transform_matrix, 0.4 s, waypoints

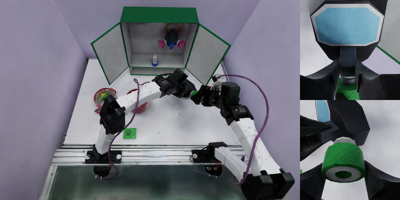R 274 -223 196, 76 35 -55, 12 -91 -40, 62. L 335 -157 181, 52 -40 -75, 65 -38 66, 26. Camera -107 37 850, 49 0 -87, -1 -100 0
right matrix: 0.640 0.122 0.758 0.274 -0.237 -0.908 0.347 -0.223 0.731 -0.401 -0.552 0.196; gripper: 0.062
left matrix: 0.549 0.652 0.522 0.335 0.833 -0.378 -0.403 -0.157 -0.065 0.657 -0.751 0.181; gripper: 0.026

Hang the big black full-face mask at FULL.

right matrix: 0.624 -0.139 0.769 0.278 -0.576 -0.747 0.332 -0.226 0.528 -0.650 -0.547 0.201; gripper: 0.021
left matrix: 0.557 0.649 0.519 0.336 0.828 -0.382 -0.410 -0.155 -0.068 0.658 -0.750 0.183; gripper: 0.000
